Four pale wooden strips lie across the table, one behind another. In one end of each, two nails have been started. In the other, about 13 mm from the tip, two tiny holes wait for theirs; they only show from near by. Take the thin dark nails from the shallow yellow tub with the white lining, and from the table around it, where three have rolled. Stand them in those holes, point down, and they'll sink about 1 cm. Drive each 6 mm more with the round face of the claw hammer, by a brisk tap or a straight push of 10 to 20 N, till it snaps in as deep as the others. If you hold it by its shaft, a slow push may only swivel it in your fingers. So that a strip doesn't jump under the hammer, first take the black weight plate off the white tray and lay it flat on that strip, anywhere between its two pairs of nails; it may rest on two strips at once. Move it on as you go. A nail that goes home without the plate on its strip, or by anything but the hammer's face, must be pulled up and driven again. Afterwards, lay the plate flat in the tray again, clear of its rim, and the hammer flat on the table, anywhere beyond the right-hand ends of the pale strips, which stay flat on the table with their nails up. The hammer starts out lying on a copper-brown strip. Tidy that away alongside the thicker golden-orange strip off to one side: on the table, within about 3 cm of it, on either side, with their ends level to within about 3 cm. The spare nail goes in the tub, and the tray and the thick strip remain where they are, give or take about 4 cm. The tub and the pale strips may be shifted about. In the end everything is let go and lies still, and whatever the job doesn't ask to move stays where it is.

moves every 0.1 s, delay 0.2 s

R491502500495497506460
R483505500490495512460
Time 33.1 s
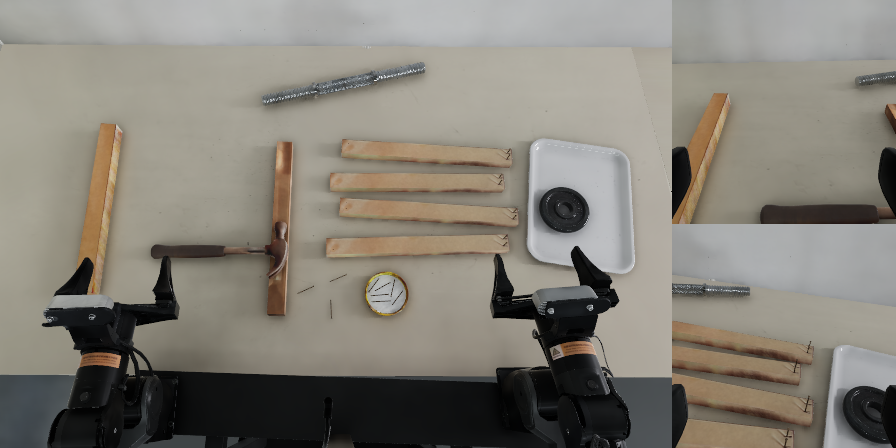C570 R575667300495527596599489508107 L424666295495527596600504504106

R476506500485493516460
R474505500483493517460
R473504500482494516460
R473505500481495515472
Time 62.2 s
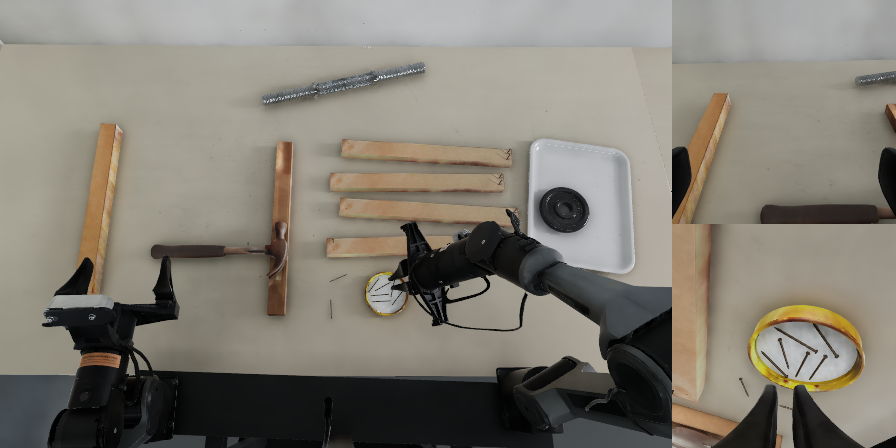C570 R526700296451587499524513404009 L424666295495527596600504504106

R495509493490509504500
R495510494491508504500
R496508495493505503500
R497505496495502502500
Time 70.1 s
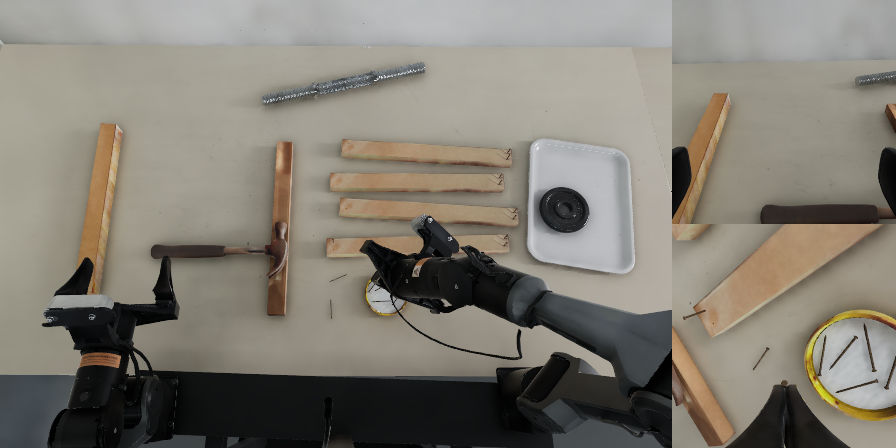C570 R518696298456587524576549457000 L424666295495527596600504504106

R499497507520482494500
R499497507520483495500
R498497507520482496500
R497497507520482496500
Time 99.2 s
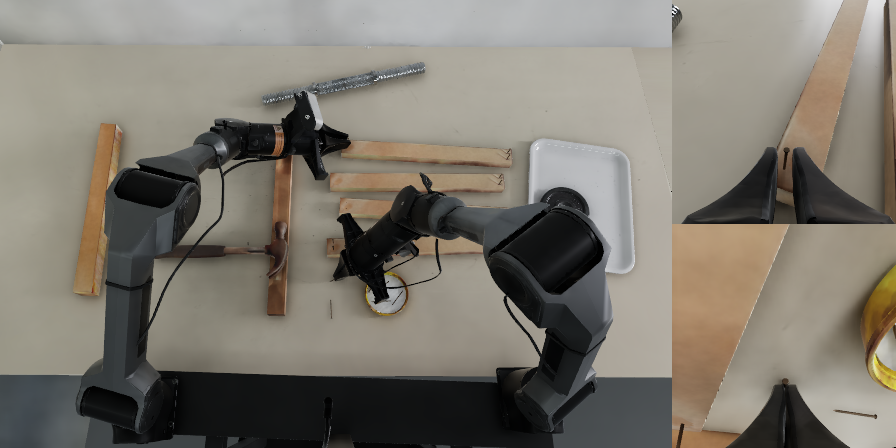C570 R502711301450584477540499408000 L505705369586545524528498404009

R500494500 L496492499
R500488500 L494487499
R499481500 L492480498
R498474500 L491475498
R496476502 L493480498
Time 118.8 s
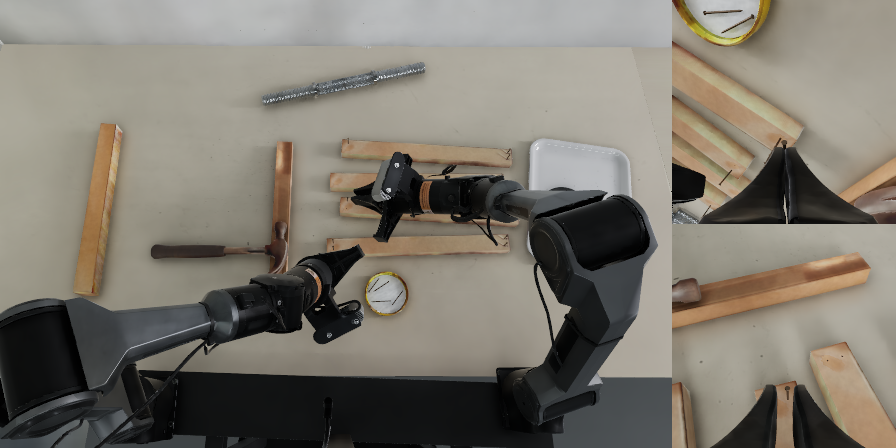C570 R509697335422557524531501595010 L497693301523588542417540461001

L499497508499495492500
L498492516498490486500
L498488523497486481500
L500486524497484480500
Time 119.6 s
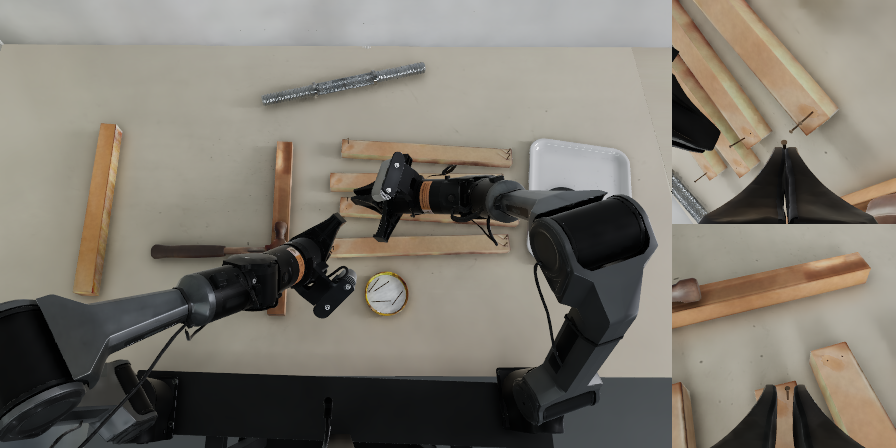C570 R509697335422557524531501595010 L496689311538581546443559443001

R506499487490522499500 L499492527494485479500
R506498485489524499500 L500493527493486480500
R507499485489524500500 L500497527492486480500
R508499485489524500500 L500499528490486479500
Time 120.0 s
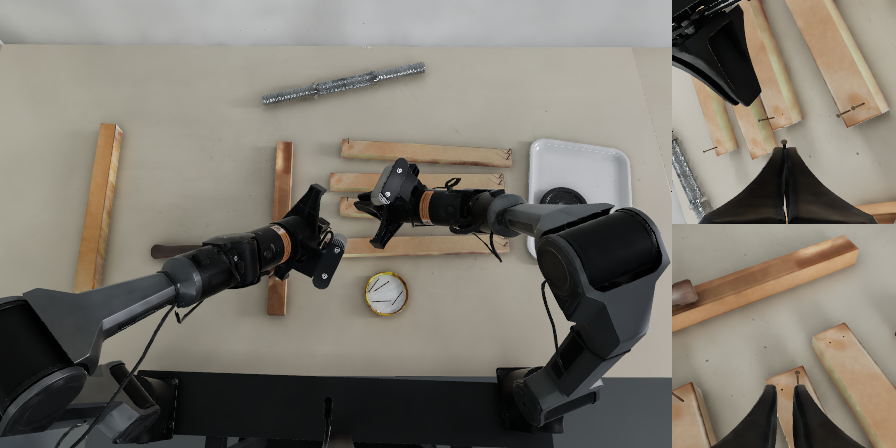C570 R511697331429561534548508587010 L495686320547573549468566432001

R508500484488524500500 L501499529490487479500
R508500484487524501500 L502498530490488479500
R508500484486524502500 L503499531489489479500
R508500483486524502500 L502500531488489479500
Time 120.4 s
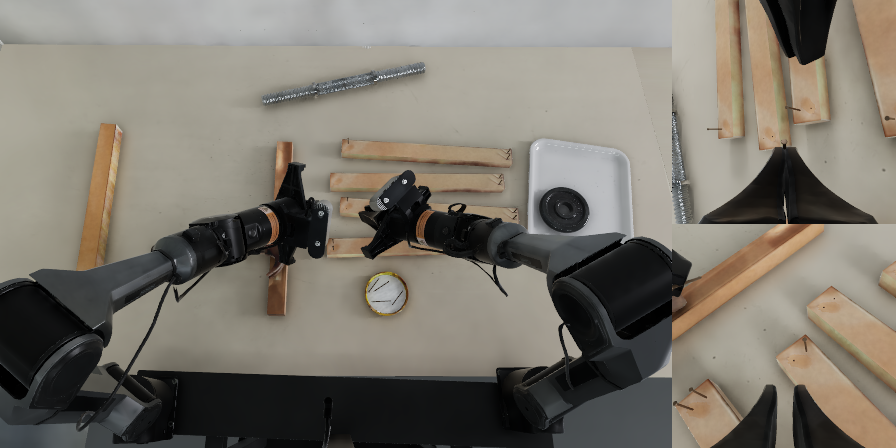C570 R514696325439567543569517570010 L493686329555568549494562422001

R508501483486523502500 L502503531488490479500
R508502482485522503500 L502504531487490479500
R507503483484522503500 L501505531487491479500
R507503483484521504500 L501506531486492478500
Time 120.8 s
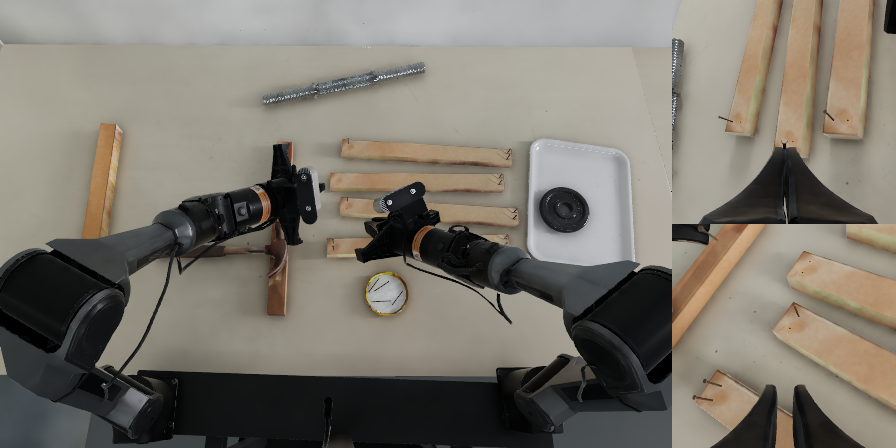C570 R516696320450573547584528546010 L493688338563561548518549415000

R506503483483521505500 L501508530486493478500
R506503483483521505500 L501510530485494478500
R506503483483520505500 L501512530485495479500
R505503484483520505500 L501512530485496479500
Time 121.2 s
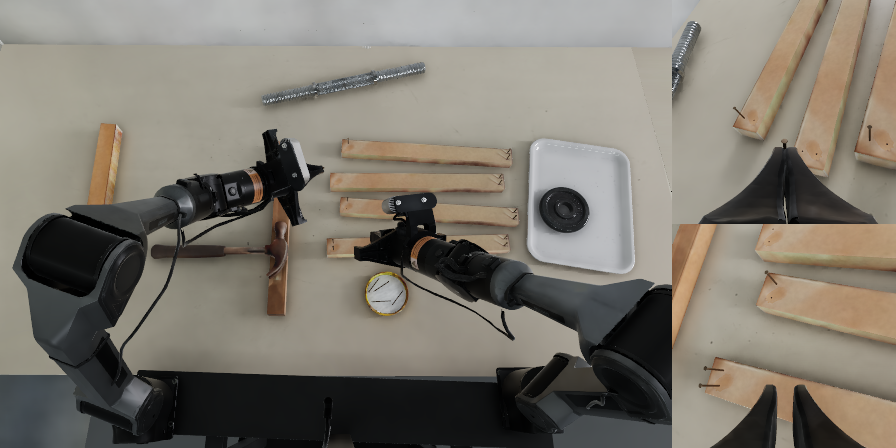C570 R519697315458579545591537520010 L492692348572553545535528411000

R504502485483519506500 L503516529486497480500
R503502485483519506500 L506519529487498480500
R502501487483519507500 L506513520492499486500
R501500488483519507500 L504506510496500493500
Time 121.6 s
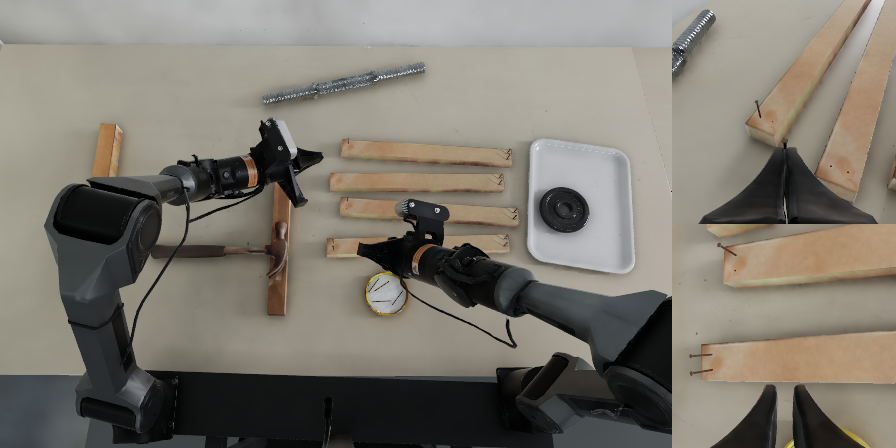C570 R521698309463585538590543491010 L492698357580543541544504410000

R500499489483518507500 L503499504499500497500
R500499490484518507500 L502497503
R501499491484518507500 L502497503
R501499491483519508500 L502498503
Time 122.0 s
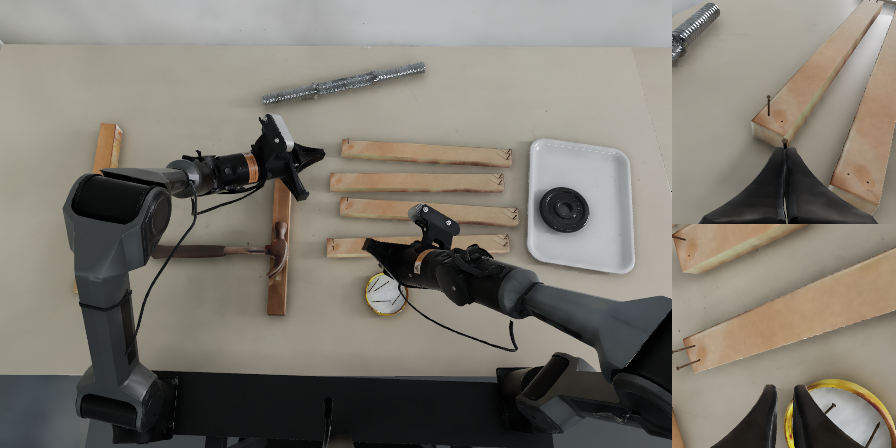C570 R523699304465589528583544465010 L493700359582541540544498410000

R500499492483519508500 L502499503
R500499492483519508500
R500499492484518508500
R500500492483519508500
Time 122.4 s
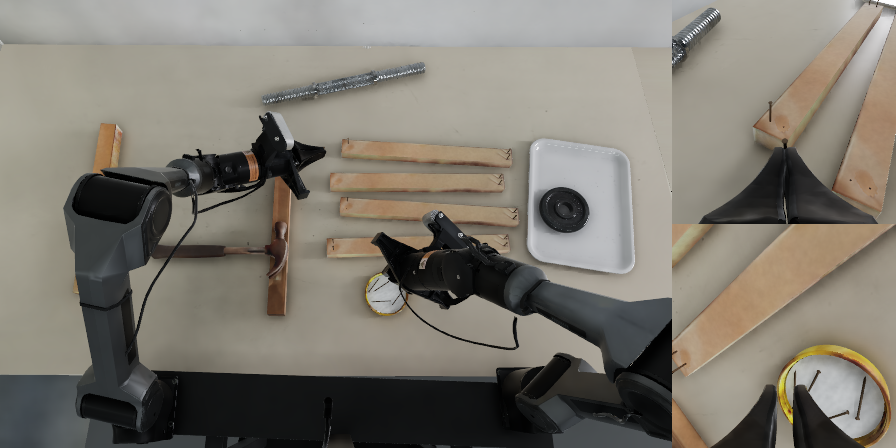C570 R524700300463591519569540440010 L493700360583540540544498410000

R500500492483519508500
R501501490482519508500
R502503489482519507500
R503504488481518507500
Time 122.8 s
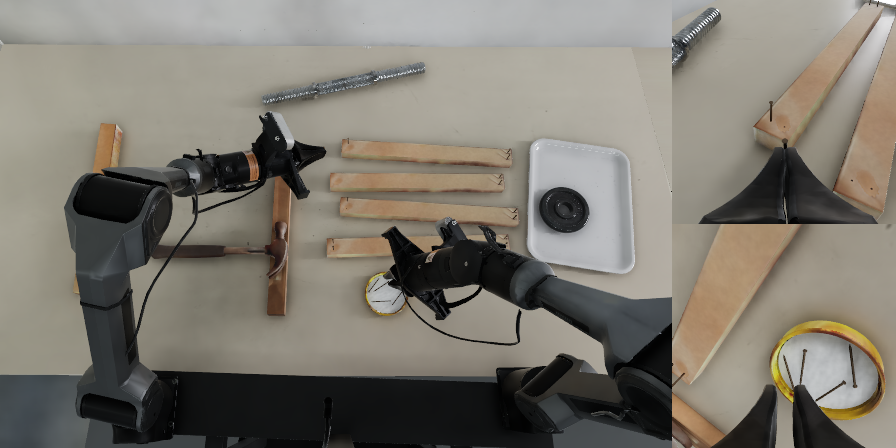C570 R524699298459590512551534421010 L493700360583540540544498410000

R503505487481518507500
R503506487481519507500
R503506487481519507500
R503506487480519507500
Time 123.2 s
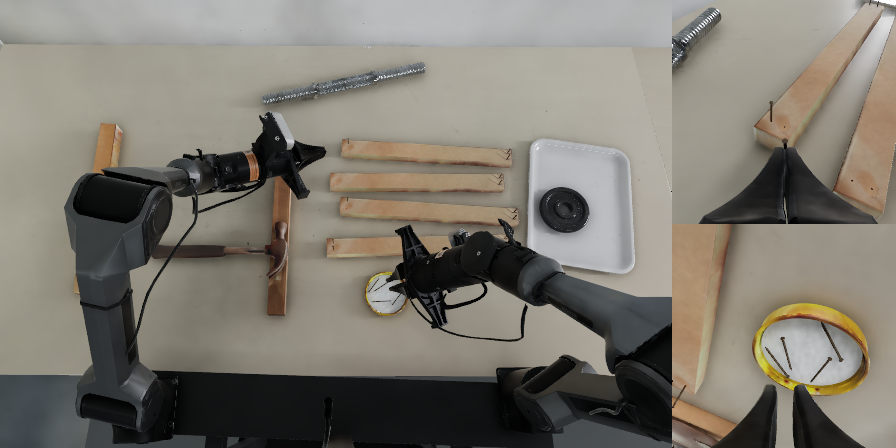C570 R525700295453588505531521407010 L493700360583540540544498410000

R500507490484515506500
R497509491487511504500
R496510493490508503500
R496510494491507503500
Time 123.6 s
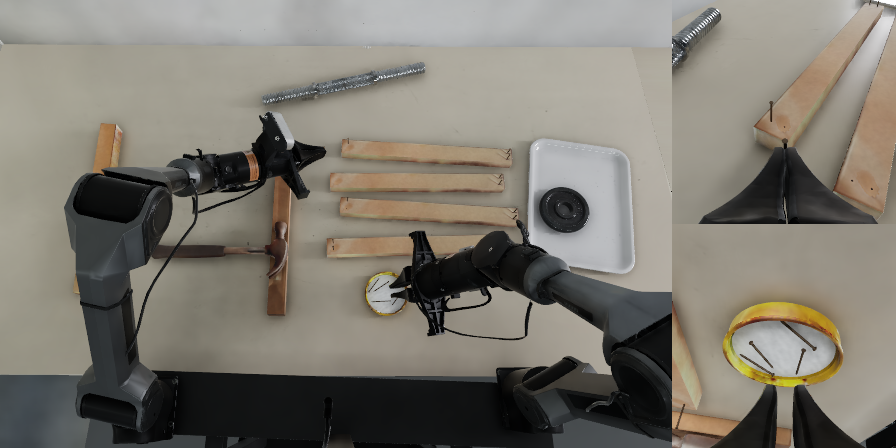C570 R526701292448585500512507401010 L493700360583540540544498410000

R497509494493506503500
R498507495495504502500
R499505496496501501500
R500503497
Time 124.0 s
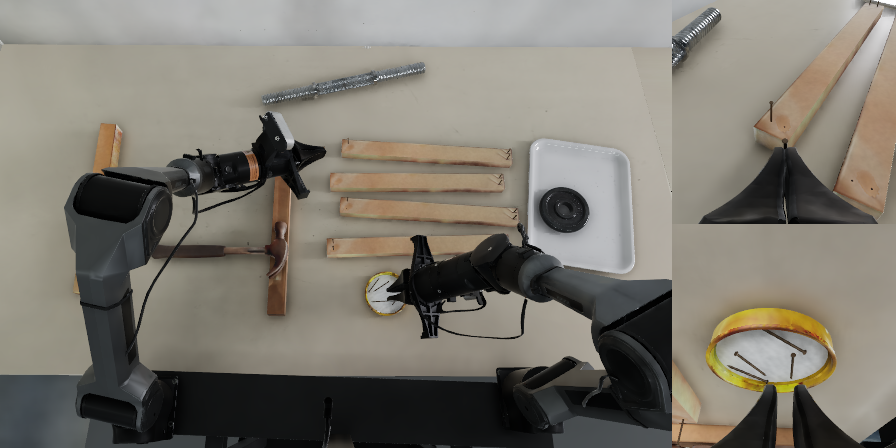C570 R525703291445584498505501400010 L493700360583540540544498410000

R500503498
R500503498
R500502498
R499501499
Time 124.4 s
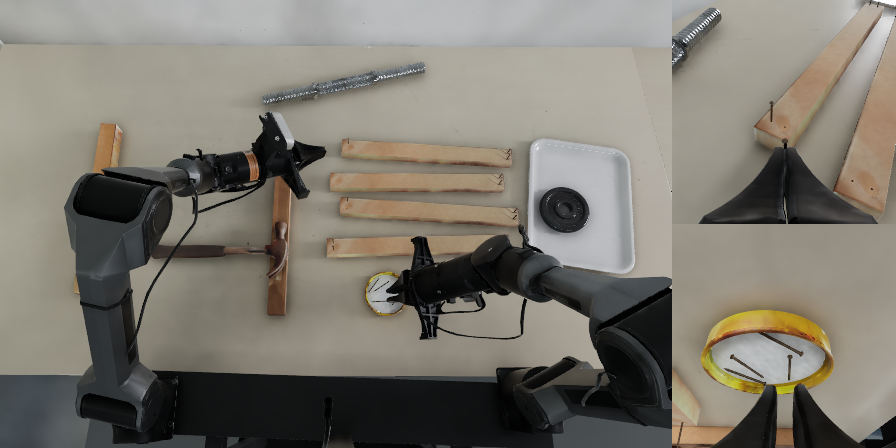C570 R525704291445584497504500400010 L493700360583540540544498410000

R499500499
hold
hold
hold
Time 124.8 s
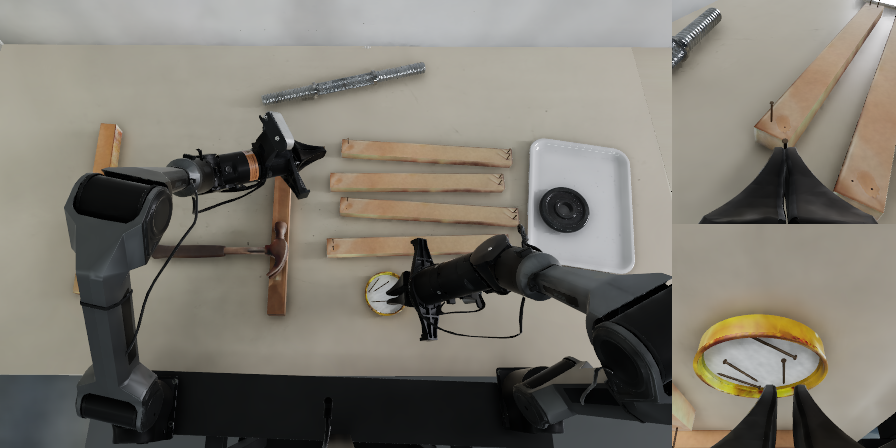C570 R525704290445583496505498400010 L493700360583540540544498410000

R496503501 L509501504
R494505501 L516503508
R494505501 L515503507
R494505502 L515505506
R494506503 L513505506
R494506503 L513505506
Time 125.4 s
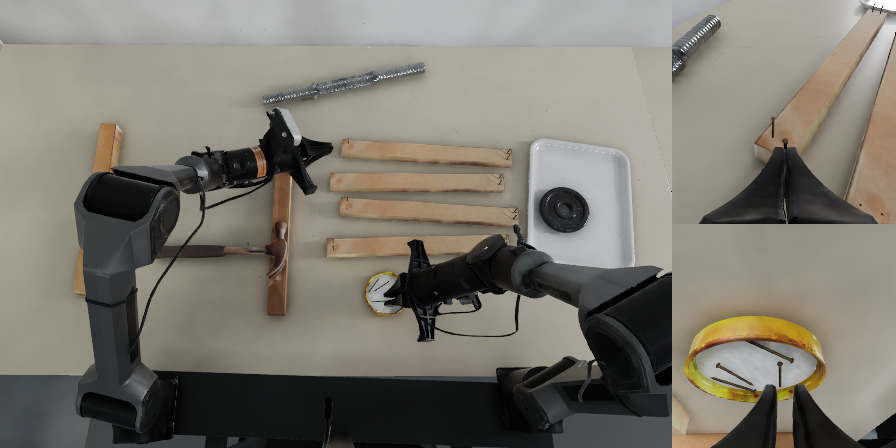C570 R523706289445583494505497400010 L497700362583538540544498410000

R496506503 L512505505
R497505503 L510505505
R499505503 L508504504
R499504503 L506504503
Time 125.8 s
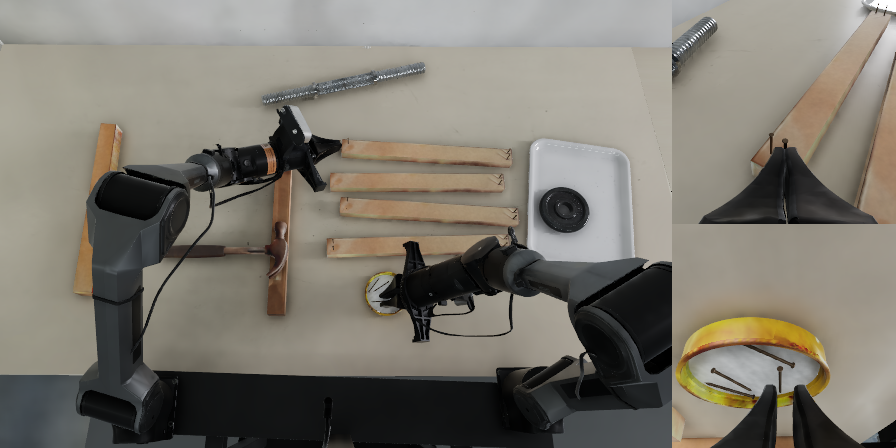C570 R522707289444583494505497400010 L501701364583538540544498410000

R500506503 L506504503
R500507502 L507504503
R500506502 L506503503
R501504501 L504503501
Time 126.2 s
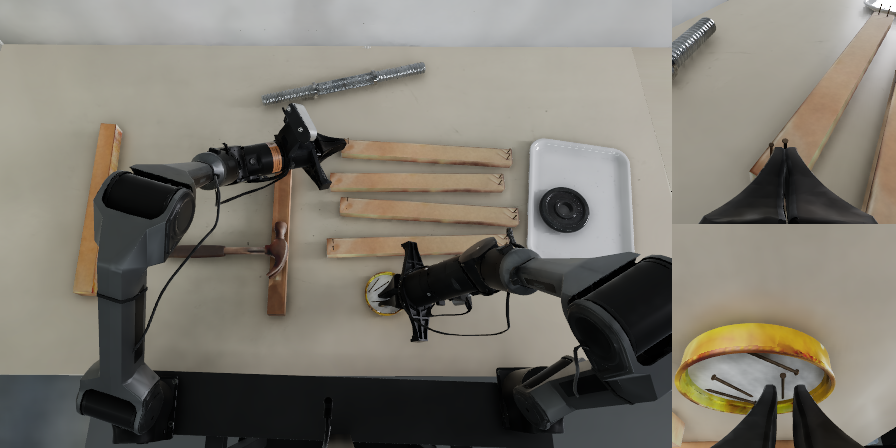C570 R521709290444583495505497400010 L503701365583539540544498410000

R501503500 L502503501
R502503500 L500503500
R502503500 L500502500
R502502500 L500502500
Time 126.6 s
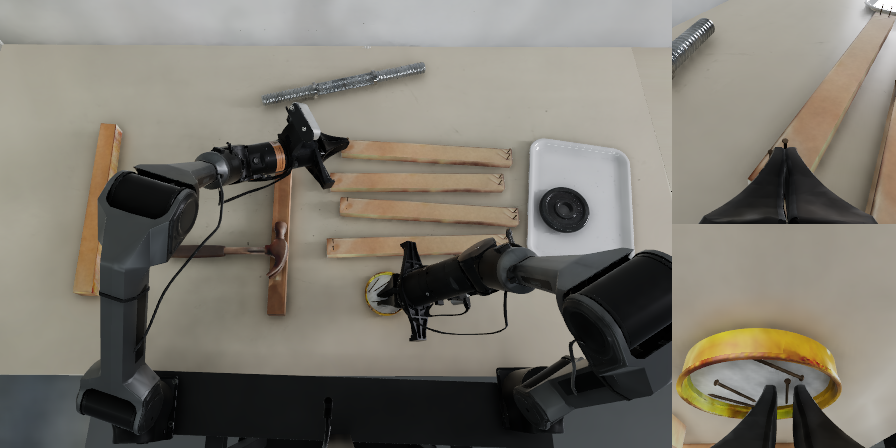C570 R521709290444583495505498400010 L504702366583539540544498410000

R502502500
R502502499
R502502499
R502502499
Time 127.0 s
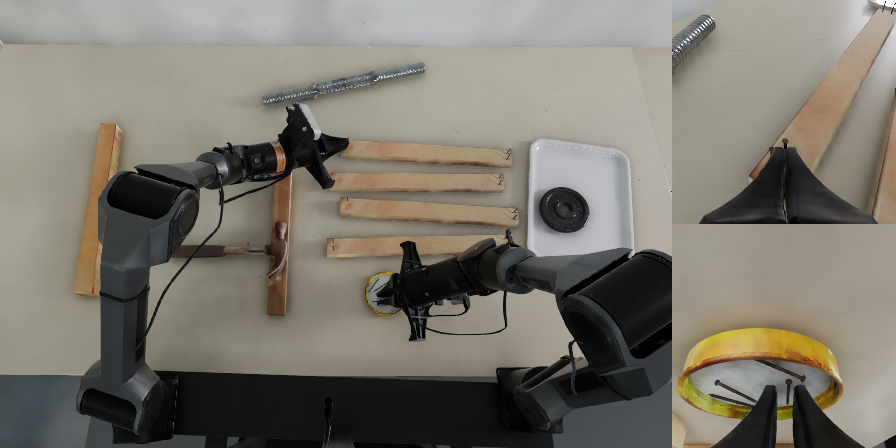C570 R521710290444583496505498400010 L504702366582540540545498411000

R502501499
R502501499 L501500499
R502501499 L501500498
R502501499 L500502498
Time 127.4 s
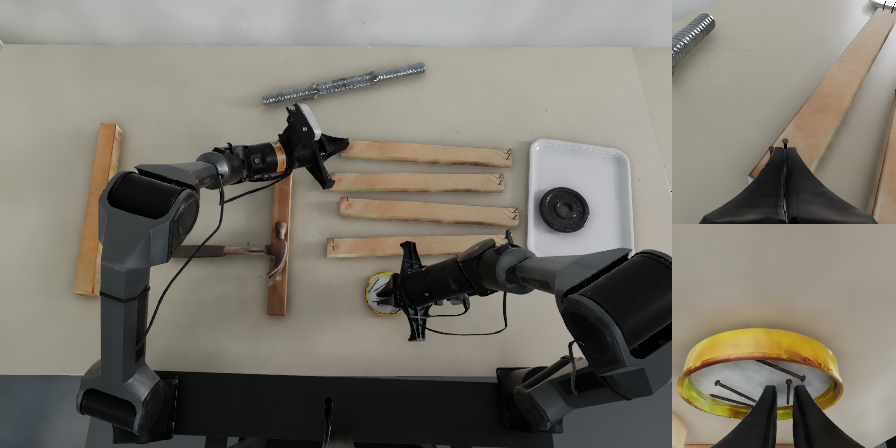C570 R521710290444583496505498400010 L505702366583540540544498410000

R502501499 L500503499
R502501499 L499504499
R502501499 L499505499
R502502499 L499506498
R502501499 L500507498
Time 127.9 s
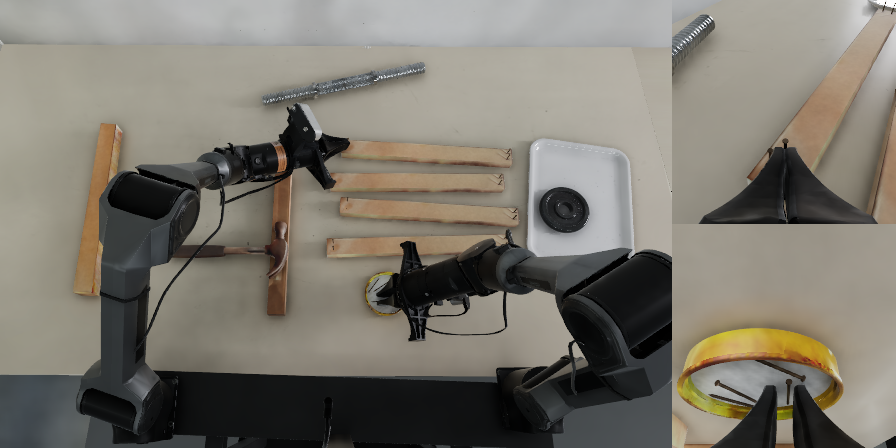C570 R521710290444583496505498400010 L505702366582540540545498411000

R502501499 L500507498
R502502499 L500507498
R502501499 L500507498
R502501499 L499506498
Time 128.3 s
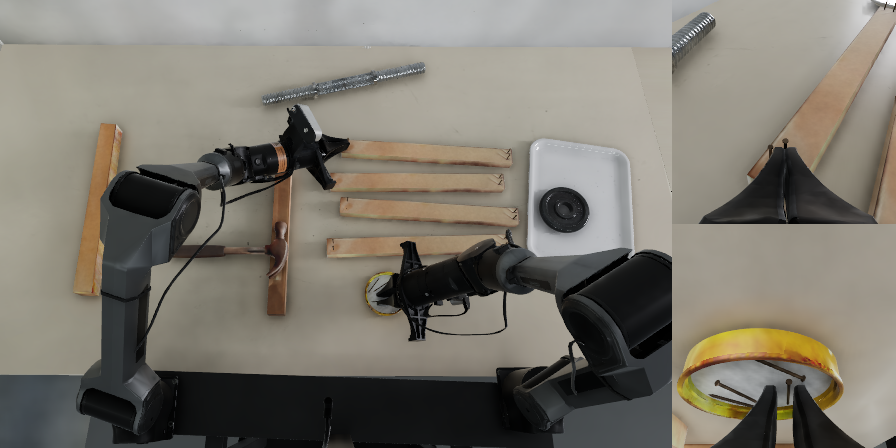C570 R521710290444583496505498400010 L505703366582539541545498411000

R502502499 L499506498
R502501499 L499506498
R502501499 L499504499
R502502499
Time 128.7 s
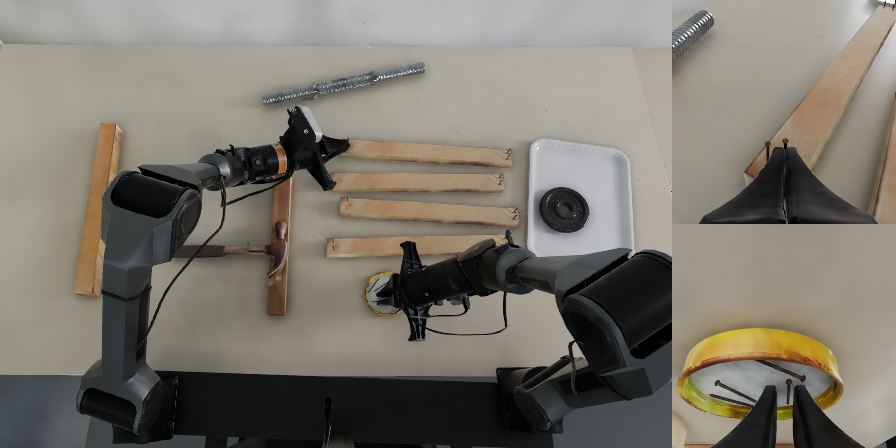C570 R521710290444583496505498400010 L505705365582540540545498411000

R502501499
R502501499
R502501499501500499491 L500499499501500500514
R502502499501500499491 L500499500501500500509
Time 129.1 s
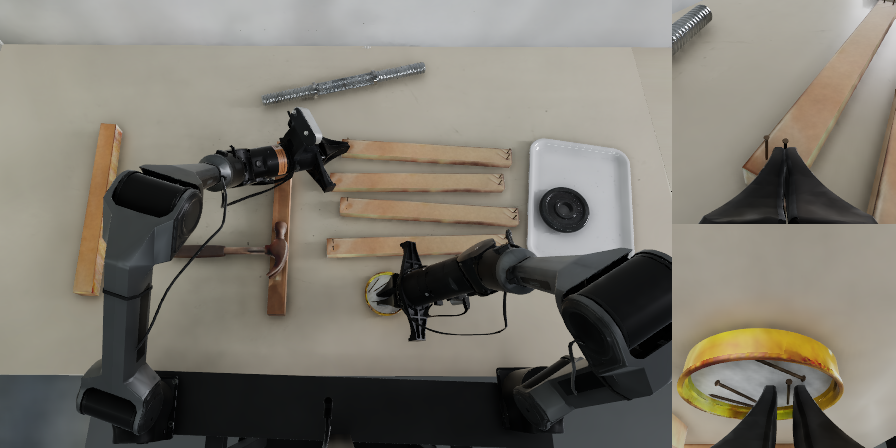C570 R521710290444583496505498400010 L505705365582540540545498411000

R502502499 L500499500500500500505
R502502498
R502502498
R502501498
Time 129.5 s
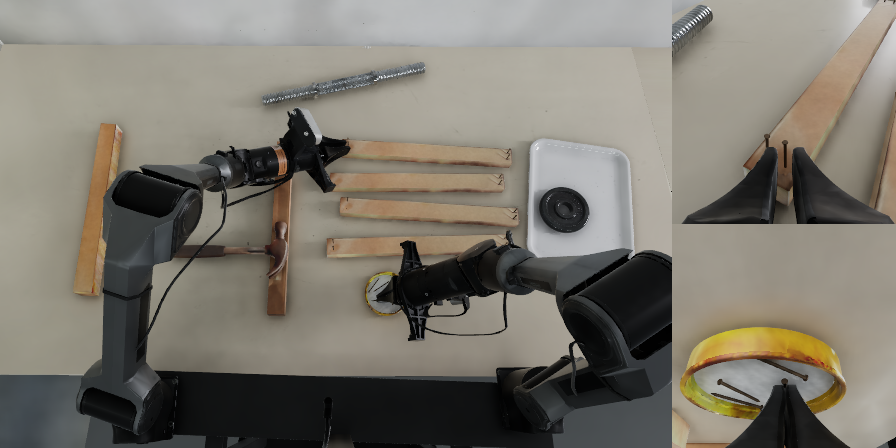C570 R521709291444583497504499400000 L504705365582540540545499411009

R502502498
R502501498 L500498499
R502501498 L499497499
R502495498 L497492498
R502490498 L495488497
R502482499 L493481496
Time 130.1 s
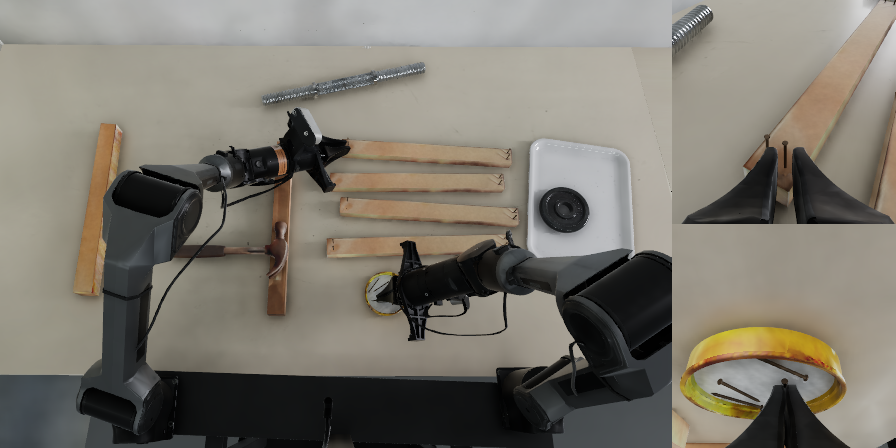C570 R521709291444583497504499400000 L504704365582540540545498411009

R500476499 L492478496
R498480500 L493484497
R496486501 L496492499
R495491501 L497499499
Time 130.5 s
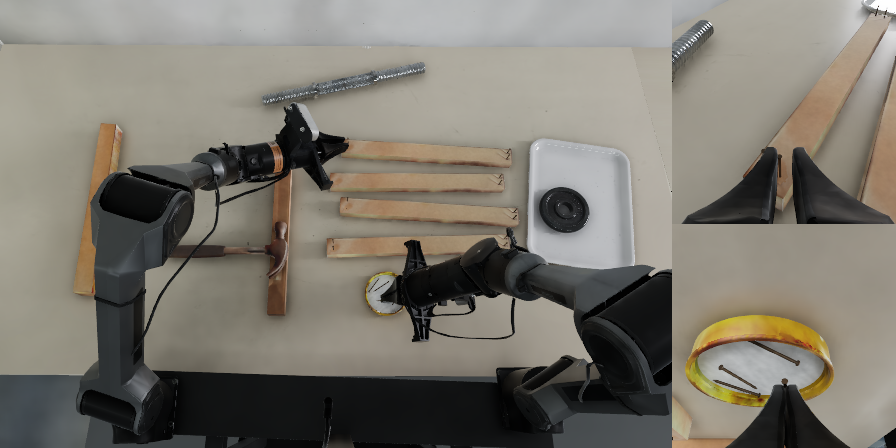C570 R523705290447585497503499400000 L503698364583539540544498410009

R494492501500498503500 L498501499
R494492501500498503500 L498501499
R494492501500498503500 L498501500
R496494501 L498500500
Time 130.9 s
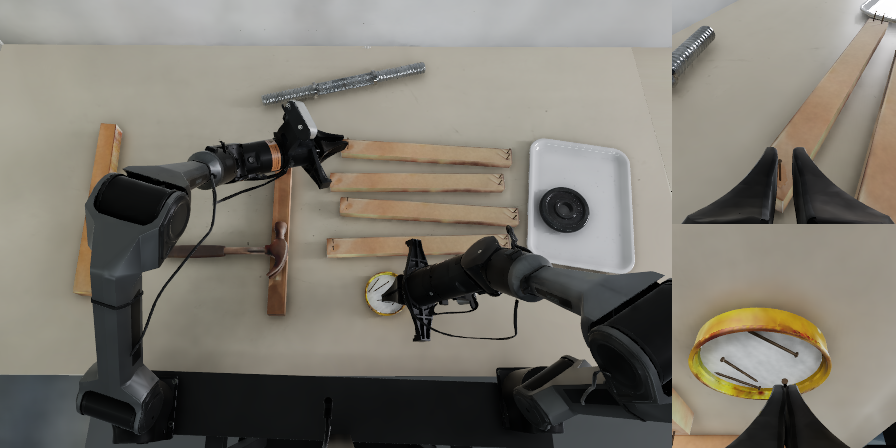C570 R522705290447584497504499400000 L503698364583539540544498410009

R498496500
hold
hold
hold
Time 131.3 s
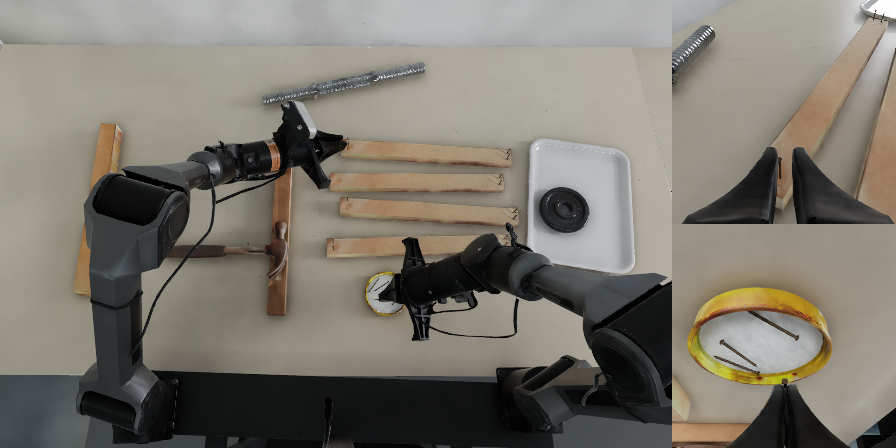C570 R521703290445583496506499400000 L502697364583540540544498410009

hold
R500498504506495498500
R500496506512490496500
R500494509517485495500
R500494510519484494500
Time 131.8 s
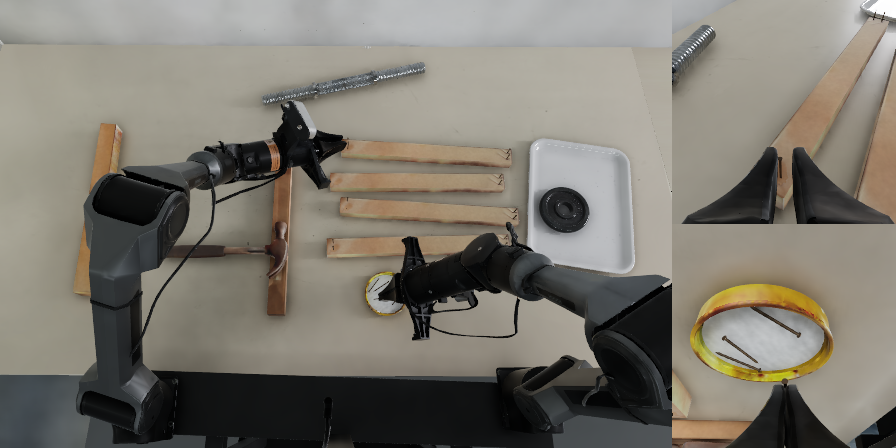C570 R521702290446584497510503401000 L502698364583540540544498410009

R500494511520483494500
R500495511520483494500
R500495512521483493500
R499494512521483493500
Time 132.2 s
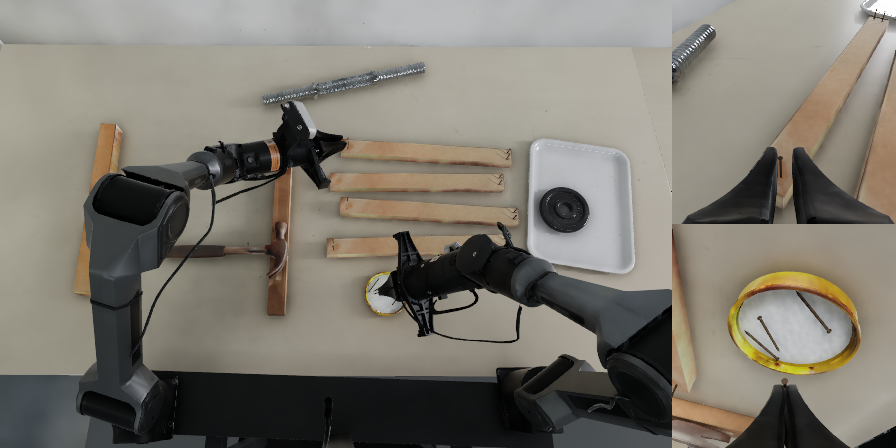C570 R521700293450587504528520406000 L502698364583540540544498410009

R499494513521483493500
R499493514521483494500
R498493514521483494500
R498493514521482494500
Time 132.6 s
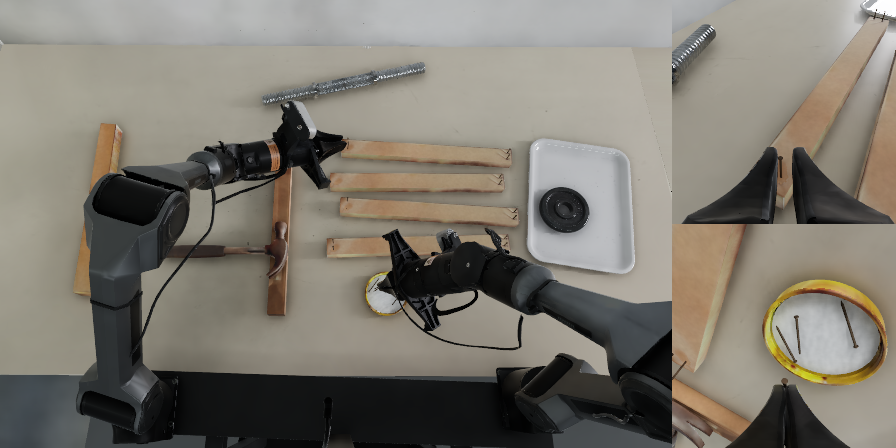C570 R521698295455588512546535419000 L502698364583540540544498410009

R498493514521482493500
R497493514522482493500
R497493515522482494500
R496493515521483494500
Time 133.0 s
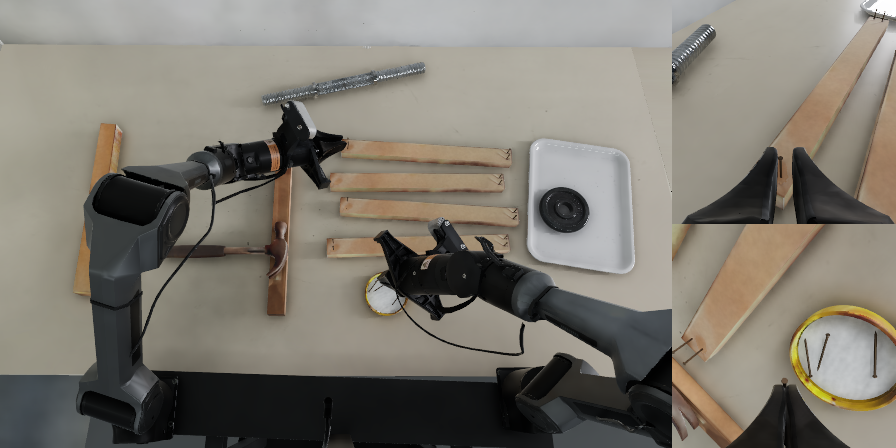C570 R521697298458588521564546438000 L502698364583540540544498410009

R497493514521483494500
R498494513521482493500
R498495513521482493500
R498496512520482493500
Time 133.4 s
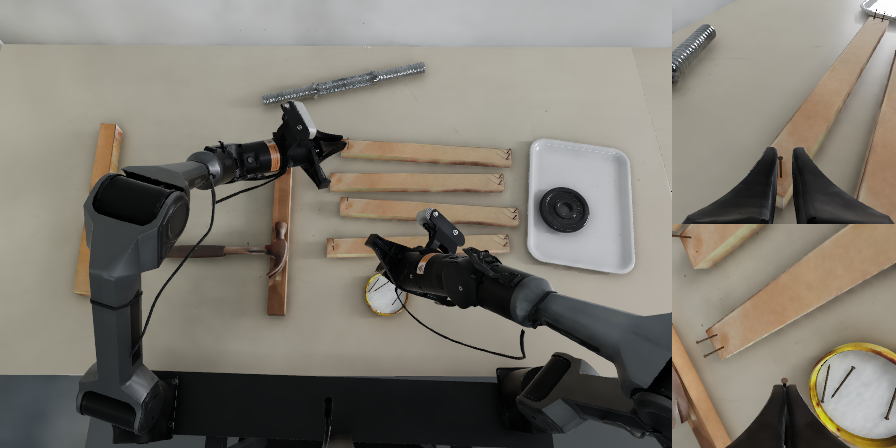C570 R520694303458585532576552461000 L502698364583540540544498410009

R498497512520482493500
R497497512520482492500
R497498512520482492500
R497500511520482491500
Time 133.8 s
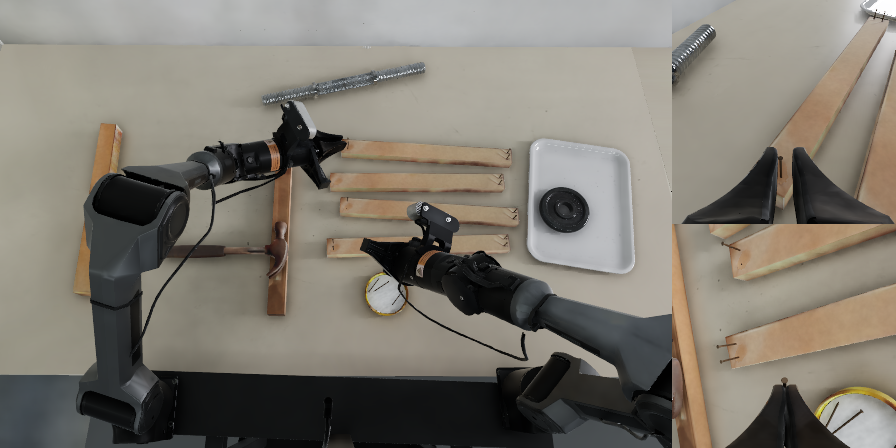C570 R519693307457581540585551487000 L502698364583540540544498410009

R497502511520482491500
R498502512519483491500
R498503513519482491500
R497503513519481491500
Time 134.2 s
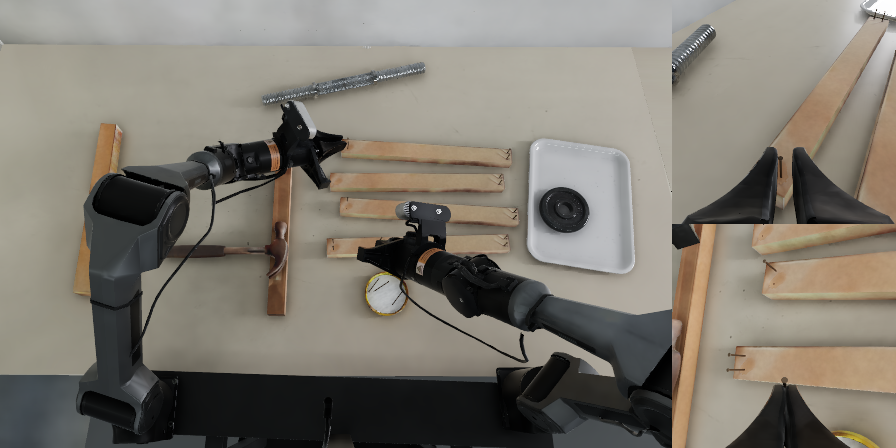C570 R518692311455575548589544514000 L502698364583540540544498410009

R498504514519480492500
R498504514518480492500
R497505514517480493500
R496505514517480493500
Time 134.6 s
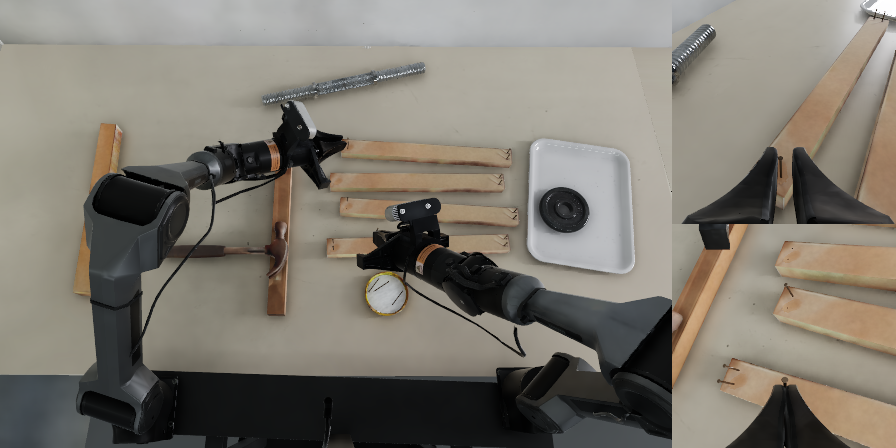C570 R518692316451570552587530540000 L502698364583540540544498410009

R495507514516479494500
R494507514516478495500
R493508515515477496500
R491506515515478498500
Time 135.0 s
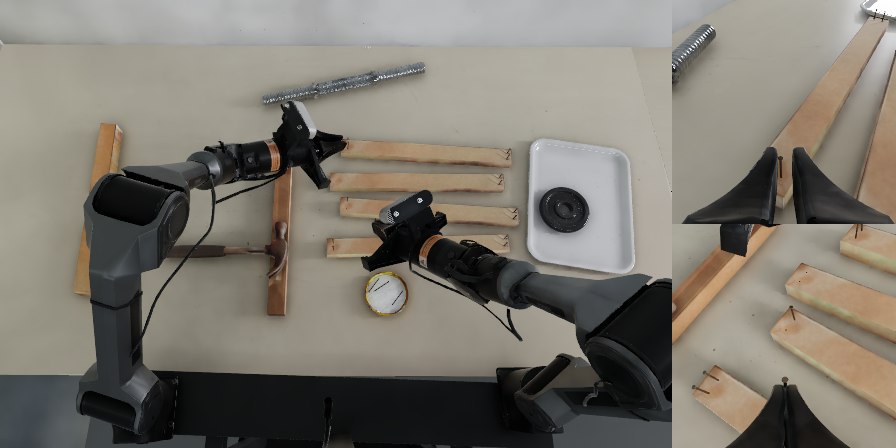C570 R518695321446566552578516561000 L502698364583540540544498410009

R491503512511483500500
R491503509508487501500
R491503507506490501500
R492504506506491501500
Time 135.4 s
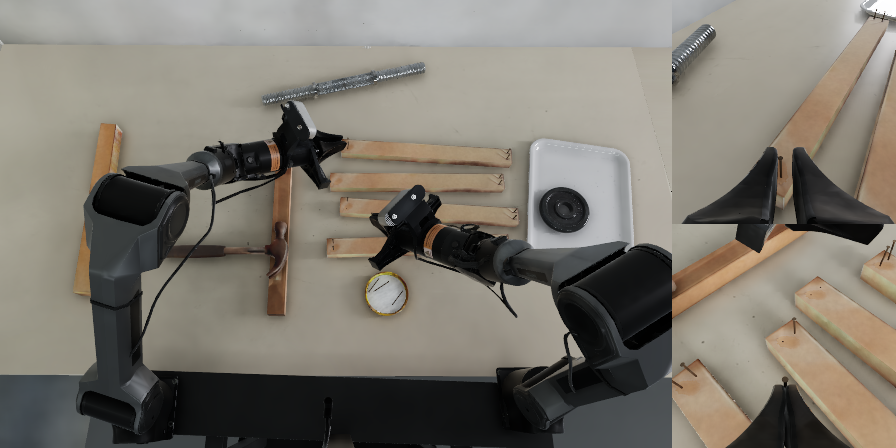C570 R517698325438562548565506576000 L502698364583540540544498410009

R492504506505492502500
R492503506505493502500
R492503506504493502500
R493502505504494502500
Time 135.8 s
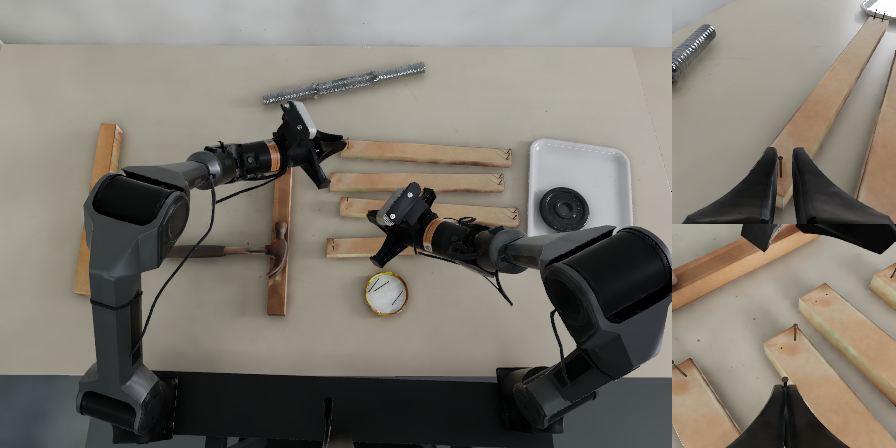C570 R516700327435561546559503580000 L502698364583540540544498410009

R494500503503495502500
R495499501502497502500
R495498500502498502500
R496498500502498503500
